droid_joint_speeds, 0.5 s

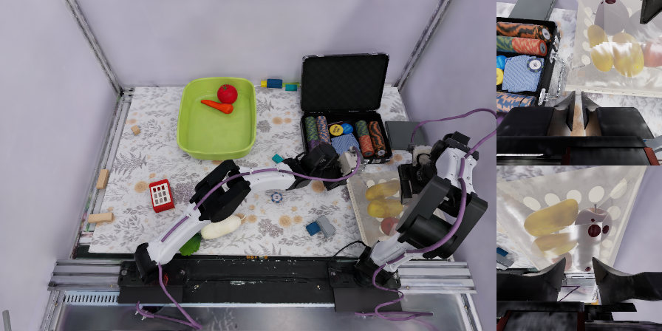R joints -37 89 62 -56 -4 -36, 209 -469 91, 16 -2 -99, 0 -100 2, 59. L joints -60 145 110 6 17 10, 298 -288 47, 17 -87 -46, -98 -18 -1, 15. Camera -182 6 950, 51 2 -86, 1 -100 -2

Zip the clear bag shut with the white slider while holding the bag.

[0.00, -0.01, -0.01, 0.01, 0.00, 0.00, 0.34, -0.08, -0.09, -0.17, 0.11, -0.16, -0.07, 1.00]
